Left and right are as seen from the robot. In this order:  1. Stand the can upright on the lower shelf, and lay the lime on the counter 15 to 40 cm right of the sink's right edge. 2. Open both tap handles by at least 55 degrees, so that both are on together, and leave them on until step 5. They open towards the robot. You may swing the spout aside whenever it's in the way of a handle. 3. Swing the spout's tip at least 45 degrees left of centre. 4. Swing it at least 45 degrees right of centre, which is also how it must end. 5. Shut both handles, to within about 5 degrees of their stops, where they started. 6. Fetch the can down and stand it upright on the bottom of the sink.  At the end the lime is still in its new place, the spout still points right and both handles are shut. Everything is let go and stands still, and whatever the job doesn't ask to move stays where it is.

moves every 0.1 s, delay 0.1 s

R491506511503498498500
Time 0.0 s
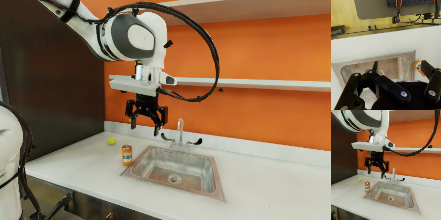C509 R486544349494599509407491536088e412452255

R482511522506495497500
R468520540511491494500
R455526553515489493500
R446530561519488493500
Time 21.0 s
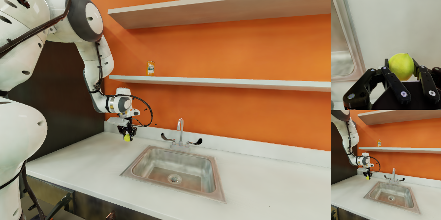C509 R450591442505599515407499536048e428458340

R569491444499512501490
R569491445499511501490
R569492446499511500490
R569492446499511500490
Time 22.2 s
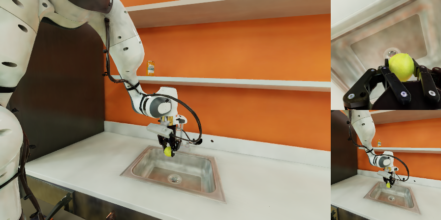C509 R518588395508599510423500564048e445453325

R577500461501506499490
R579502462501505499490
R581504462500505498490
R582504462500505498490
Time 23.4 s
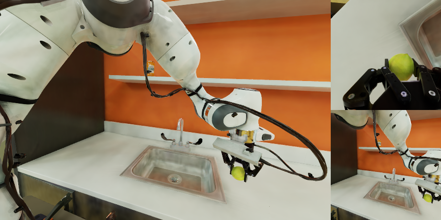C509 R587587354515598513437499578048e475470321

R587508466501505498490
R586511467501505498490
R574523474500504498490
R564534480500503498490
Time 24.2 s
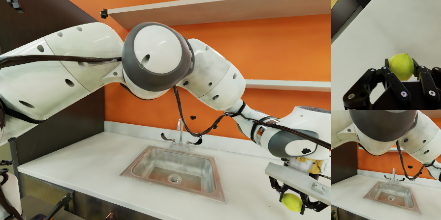C509 R617600338516598513443499582048e494496316

R512520505
R512508503
R511501501
R509499501
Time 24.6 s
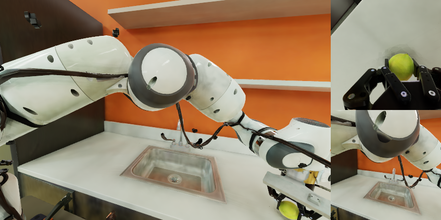C509 R618607339516598513443499582048e496503316

R508500500
R506501501
R505502501
R504502500
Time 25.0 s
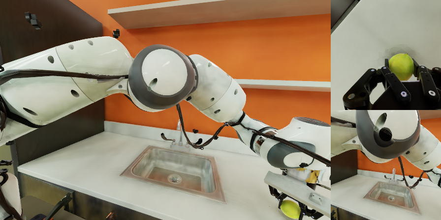C509 R619606339517598513443499582048e496503316

R503502500
hold
hold
hold
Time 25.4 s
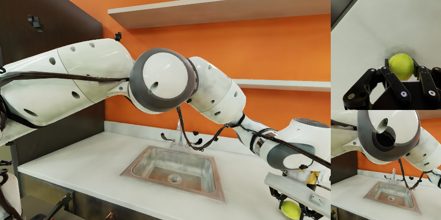C509 R620607339518597513443500582048e496504316

hold
hold
R499499499500501501540
R499499499500501501540
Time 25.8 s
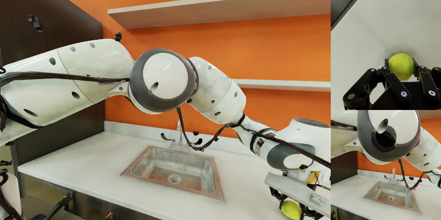C509 R620607339518597513443500582048e496504316

R499499500500501501540
R498499500500500501532
R497486500500500501523
R497472500500500501514
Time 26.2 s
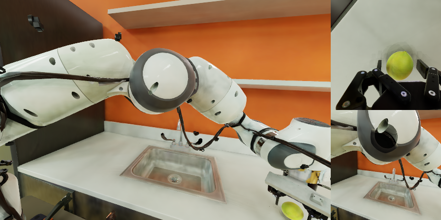C509 R621606339519597513443500582083e496503316

R493450507500499501500
R489432514500498501500
R477440536501495499486
R466456555502492498486
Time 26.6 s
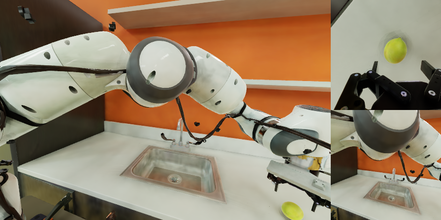C509 R622593343521597516442499582087e494499316

R455476570503490498478
R452489576503488497488
R453493575504488496478
R454493573504488495487
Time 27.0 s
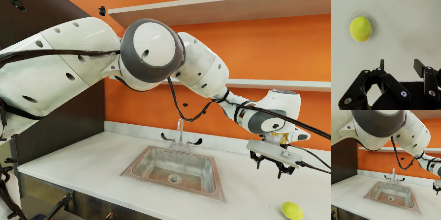C509 R613584370522595523434497575063e488490323

R456491571504487495478
R457489571504487494486
R458488571505486494479
R458488572505486494485
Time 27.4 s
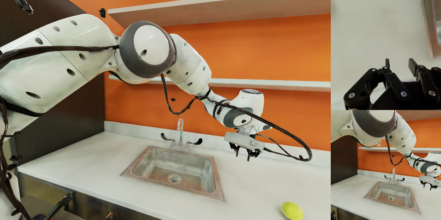C509 R602582395524592532426496567038e483487329

R459489572505486494481
R461489572505487493489
R462490572505487493480
R463491573505487493489
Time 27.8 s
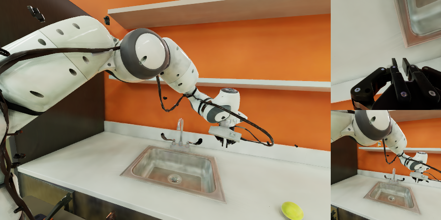C509 R591578420525588540418497557018e479486335

R466494572504488494484
R470496571504490494494
R474499568503492495493
R477501565502495496500
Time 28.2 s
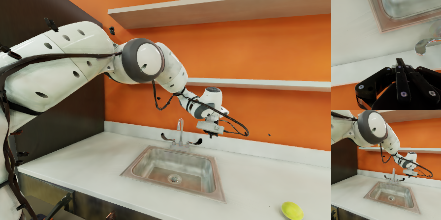C509 R579575442523585547412497548002e476489341

R481503557500497497500
R484504551499499497500
R493505531498500497500
R499505516497500497500
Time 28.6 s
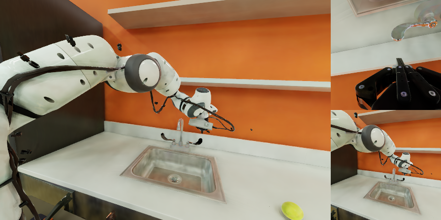C509 R572574459523583550412497546000e474495347

R504505504497500498500
R505504498497500498500
R504503497497499499500
R502503497497499499500
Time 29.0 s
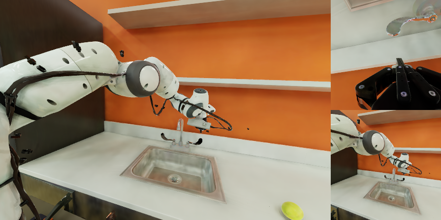C509 R573575460524583550412498547000e473498349

R501503498497499499500
R500502499
R499502500
R498501501
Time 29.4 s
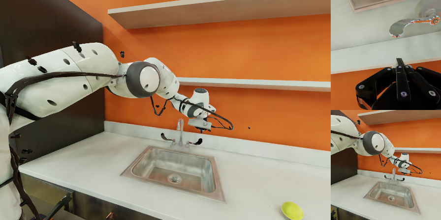C509 R573576460525584548411500546000e473498349

hold
hold
hold
hold
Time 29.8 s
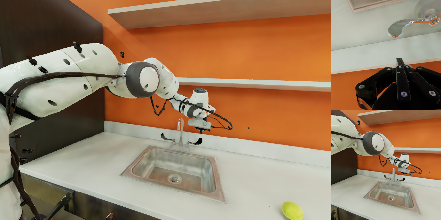C509 R573576460525584548411500546000e473499350

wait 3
R500511502
R501523504
R501533502
R501538501
R499528493
R498515486
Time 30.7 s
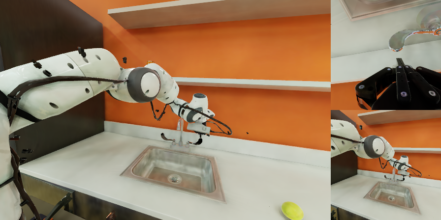C509 R572586459524585546411500547000e474502350

R493504477
R489498469
R481494462501497501500
R474493458500495502500
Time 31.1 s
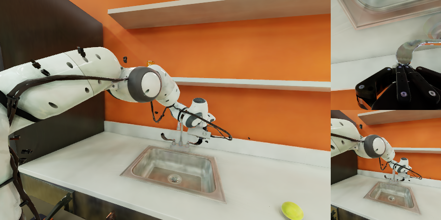C509 R573589453527584546412501548000e474499348

R466494457499494502500
R460495458499494502500
R453496463499494502500
R448496467498494502500
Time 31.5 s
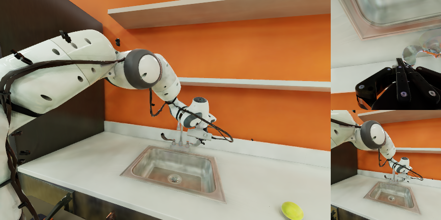C509 R568588444524586546411501545000e473489343

R446496472498495502500
R446496476499495501500
R454489468500496501500
R463483458
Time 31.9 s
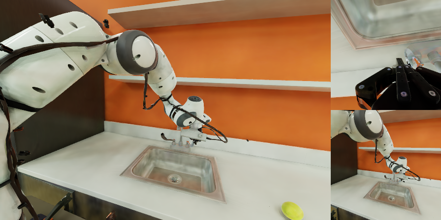C509 R556589439521587545409500542000e470479339

R456478453
R445475453
R425480470
R411486486
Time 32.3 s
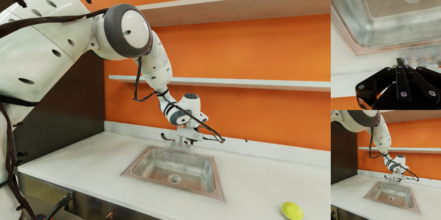C509 R546584430519587545409498541000e464469334

R405492501500500498500
R406496508500503498500
R412498516499508499500
R419498521499511499500
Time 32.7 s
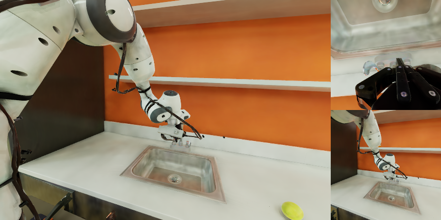C509 R522584434519587545409499541000e454463334

R430498528499514499500
R453497520500512498500
R458499526500514498500
R466504535499515499500
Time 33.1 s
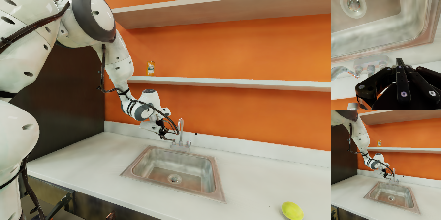C509 R499583446524588541415498553000e434463344

R466508548498516499500
R476509563498512499500
R490511571499509498500
R510512571499506498500
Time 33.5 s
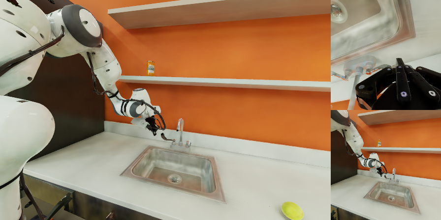C509 R488583458528589537423498563000e423468351

R525513569499504498500
R538513552
R546512537
R541511512
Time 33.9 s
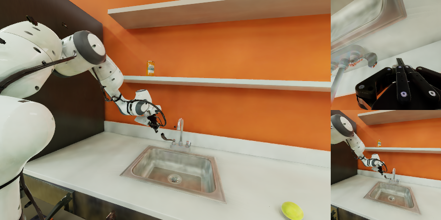C509 R495585477531588535426500567000e423480361

R531509494
R514506479
R501503470500497501500
R492501461500496501500
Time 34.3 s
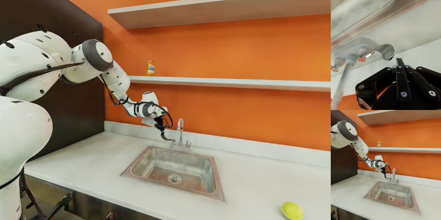C509 R504587475533588533427501569000e427484363

R487500453501496501500
R490498449500496502500
R494497445500496502500
R502497446500496502500
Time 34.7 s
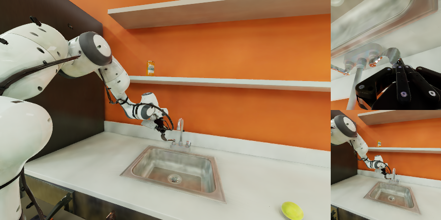C509 R505588466534588534427502569000e427479360

R507498448500497503500
R514498453500497503500
R518498458500497502500
R511497469501497502500
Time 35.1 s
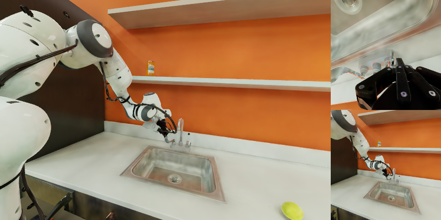C509 R510588454533588533427502568000e431473355

R503497480501497501500
R495497488502497501500
R491498492502497501500
R492498493501497501500
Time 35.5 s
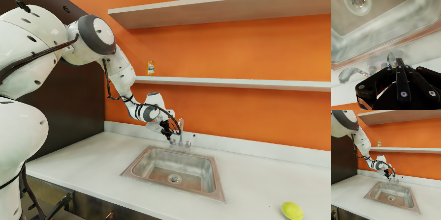C509 R514588449532589533427501568000e434471353

R493498493501497501500
R495497494
R496497495
R498498497
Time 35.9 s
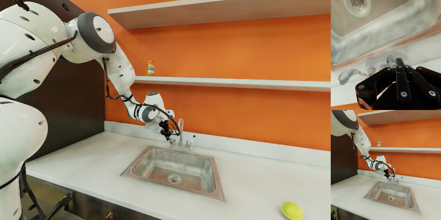C509 R512588448531589535426500567000e434469351

hold
hold
R500501501
R501502501
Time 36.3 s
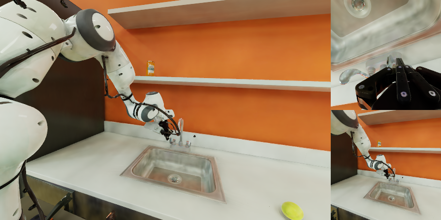C509 R512587447531589535425500566000e434467349

R501501502
R501501502
R501501502
R501501502
R501501502
R501501502
R496494491
R490486480
R490471469501498499514
R491456462501495499509
R504444468502490498525
R516437477502487497516
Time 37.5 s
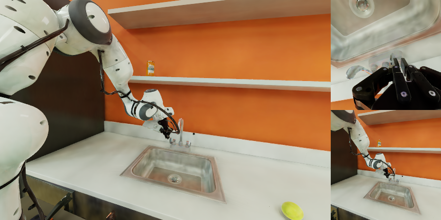C509 R511581442532587537424500565012e434463345

R526436486503484497536
R530438492502483497526
R532450500502483497533
R533460509502484497524
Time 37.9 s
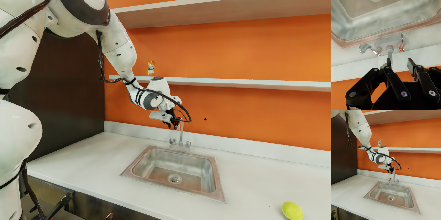C509 R522560439530584546415502552049e438456333

R525488517501488499515
R518512522500492500506
R508525524499497501492
R502529525500501502493
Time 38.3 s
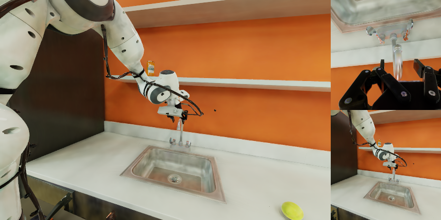C509 R528557442527583550410502544062e443456332

R495520523501505503483
R490509521502509503488
R487501520504515505491
R487497519505520506500
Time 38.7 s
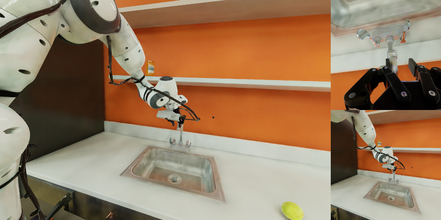C509 R526562447526583549412499548044e443460337

R486497522507524508500
R486498525507527508500
R488498527508528508500
R489499529508529508500
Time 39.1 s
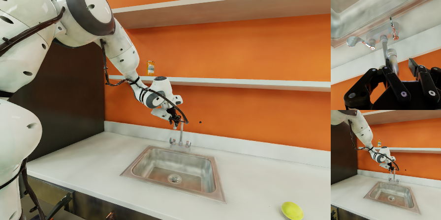C509 R520561452531582548429486569045e436461342

R493499530508529508500
R496499530508529507500
R499500527507525506500
R501500525505521505500
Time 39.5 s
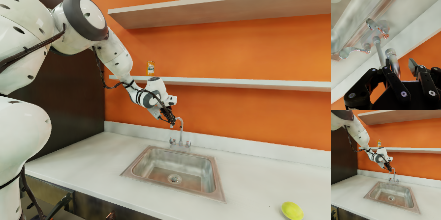C509 R517561459537581546453474584045e429465348

R502501518503514504500
R503501512501508502500
R504501507500505501500
R503500504499503501500
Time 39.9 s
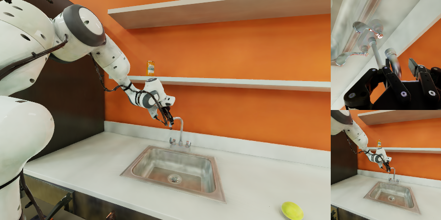C509 R517561463540580545462470587045e426468351

R502500503
R501500503
R501500503
R500500502
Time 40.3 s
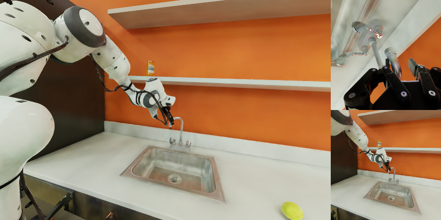C509 R518561463540580544464470588045e426468352

hold
hold
hold
hold
